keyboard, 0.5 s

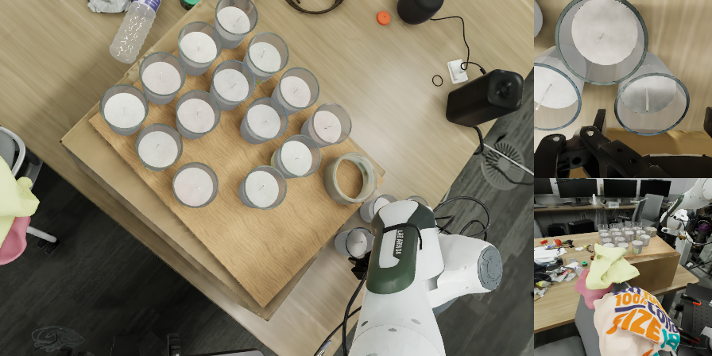R 481 1018 -4, -17 98 13, -59 0 -81, 80. Camera 1114, 25 96 12, 97 -26 0

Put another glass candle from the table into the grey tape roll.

> a5 f19 s4
